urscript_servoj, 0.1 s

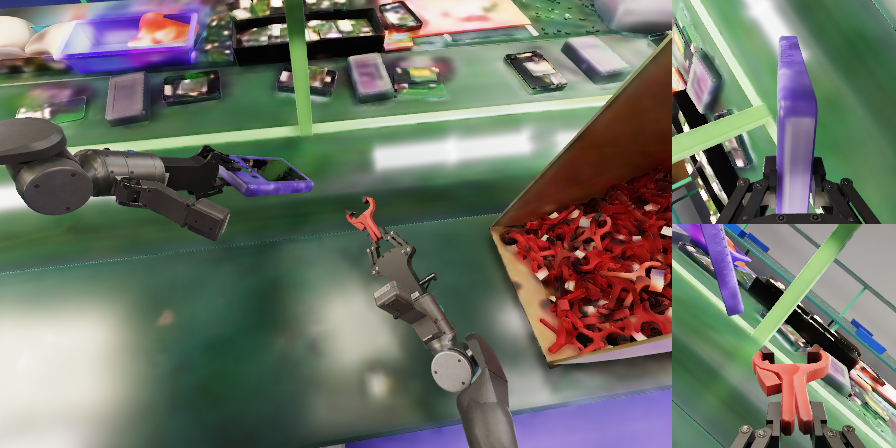R joints -17 42 -7 -80 -3 -39 -8, 456 -345 128, 94 32 8, 20 -75 63, 19. L joints -97 20 111 -84 -12 10 -25, 552 -93 233, 48 -57 -67, -42 52 -74, 22. Camera 155 -225 688, 51 -7 -86, -13 -99 0
servoj([-0.2991, 0.7400, -0.1228, -1.4023, -0.0460, -0.6836, -0.1461]) # right
rq_move(189) # right
servoj([-1.6941, 0.3577, 1.9428, -1.4673, -0.2144, 0.1667, -0.4278]) # left
rq_move(177) # left

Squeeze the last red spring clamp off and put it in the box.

servoj([-0.4752, 0.6379, -0.0143, -1.5464, 0.0033, -0.5604, -0.3372]) # right
rq_move(255) # right
servoj([-1.5850, 0.3948, 1.9801, -1.4296, -0.1544, 0.2011, -0.2527]) # left
rq_move(255) # left
